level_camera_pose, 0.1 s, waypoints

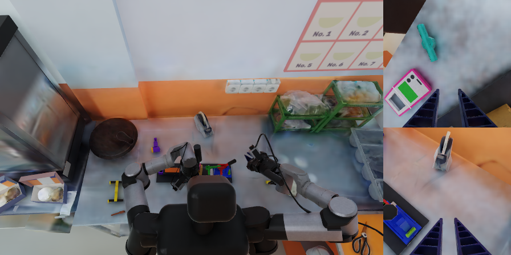R 316 1104 509, -42 58 70, 77 -19 61, 19. L 19 1229 362, 8 94 -34, -67 30 68, 28. Camera 1320, 1 85 53, 100 -1 0
R579776377458558570577481561019 L505807340508594466433530568028

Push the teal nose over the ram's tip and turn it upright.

L506809339502592462425526561029
